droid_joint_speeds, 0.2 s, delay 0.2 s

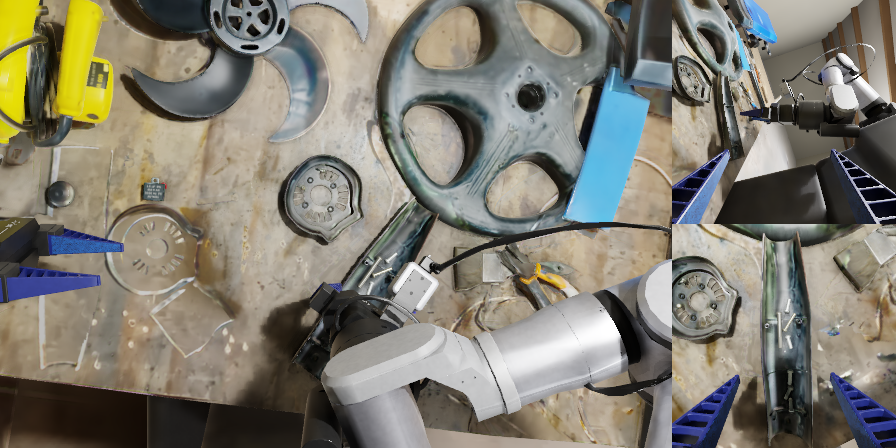R joints -64 -44 98 -133 -35 92 60, 206 -158 95, 28 -20 -94, -60 -80 -1, 93. L joints -19 45 -22 -60 140 93 135, 278 149 226, -2 -100 1, -29 2 96, 103. Camera 297 3 861, 3 -16 -99, -1 -99 16

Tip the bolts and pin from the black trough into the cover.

[0.11, 0.00, 0.12, 0.35, 0.16, -0.29, -0.11, 0.10, 0.00, 0.00, 0.00, 0.00, 0.00, 0.00, 0.00, 0.00]
